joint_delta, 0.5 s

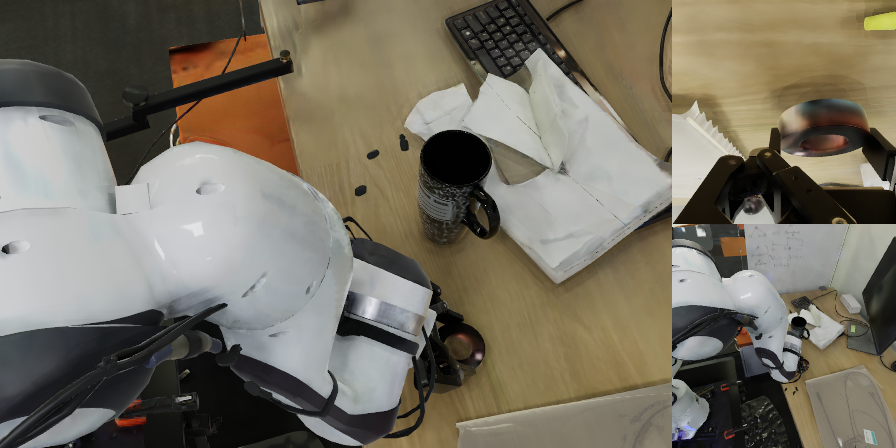R joints -24 24 30 -135 -146 158 144, 548 84 33, 65 -2 -76, 5 100 2, 66. Camera 318 -324 1011, 10 53 -84, 98 -19 0

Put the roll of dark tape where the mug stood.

R488525511511477479503459
